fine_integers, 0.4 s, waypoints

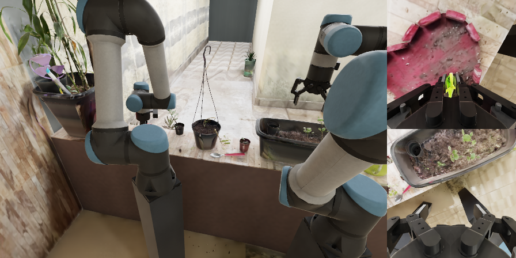R 300 -196 355, -2 -1 -100, -34 -94 1, 85. L 347 561 36, -9 3 -100, -90 -43 7, 16. Camera -499 12 712, 80 25 -55, 29 -96 0
30019,-19577,35507,30840,-5424,-252,8497,34690,56120,3614,26353,-16646,-1509,1649

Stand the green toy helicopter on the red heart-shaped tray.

30022,-19577,35511,30841,-5425,-250,8500,34648,56212,3323,26365,-16612,-1539,0
